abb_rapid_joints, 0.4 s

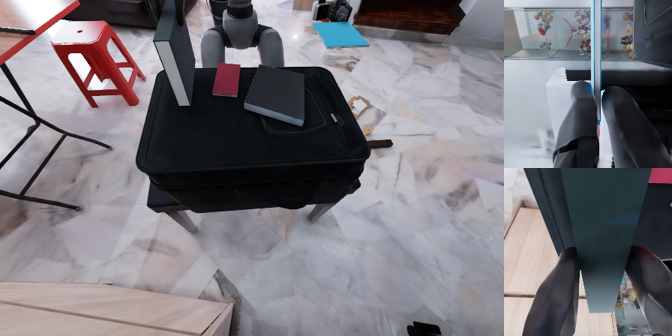R joints -82 -58 61 26 -33 -63 65, 353 -175 889, 35 -1 -94, 3 100 1, 30. L joints 16 50 -6 28 62 -30 58, 236 275 812, 96 -27 5, 5 -1 -100, 5. Camera 855 -59 1089, -51 7 -86, 11 99 1
T_ROB_R: MoveAbsJ [-81.8,-57.6,60.6,26.5,-33.2,-62.9,64.6], vmax, fine, tool0;
T_ROB_R: g_MoveTo 29.9;
T_ROB_L: MoveAbsJ [15.6,49.7,-5.8,28.4,61.6,-30.0,57.7], vmax, fine, tool0;
T_ROB_L: g_MoveTo 4.7;

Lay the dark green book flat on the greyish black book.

T_ROB_R: MoveAbsJ [-83.5,-59.6,58.1,24.6,-26.2,-60.0,66.1], vmax, fine, tool0;
T_ROB_R: g_MoveTo 18.4;
T_ROB_L: g_MoveTo 0.0;
